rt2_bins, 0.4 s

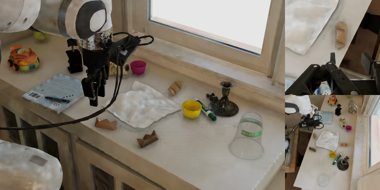R 378 -6 101, -1 2 -100, -99 -11 1, 50. Camera -409 -484 696, 77 33 -54, 40 -92 0

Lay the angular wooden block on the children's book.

0 128 128 128 127 129 129 110
